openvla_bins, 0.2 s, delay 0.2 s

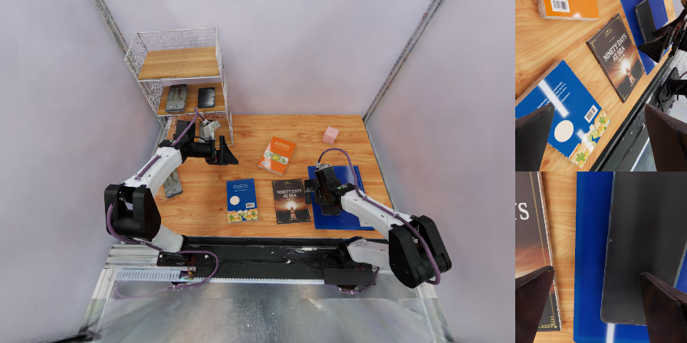R 268 118 886, 3 2 100, 100 -4 -3, 83. L -110 -41 808, 82 1 57, 57 0 -82, 84. Camera 864, -1 -51 -86

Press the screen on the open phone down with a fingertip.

128 128 128 128 128 128 255 128 128 128 128 128 128 255
